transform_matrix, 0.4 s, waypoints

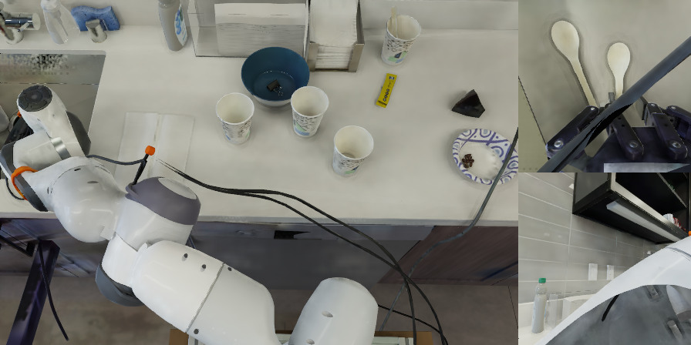R 541 630 -123, 13 18 -98, 96 -27 8, 29. Camera -38 85 954, 45 2 -89, 2 -100 -1
matrix: 0.247 0.960 0.130 0.541 0.947 -0.268 0.177 0.630 0.205 0.079 -0.976 -0.123; gripper: 0.029

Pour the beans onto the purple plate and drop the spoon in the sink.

matrix: 0.248 0.960 0.130 0.535 0.948 -0.268 0.172 0.621 0.200 0.080 -0.977 -0.037; gripper: 0.028
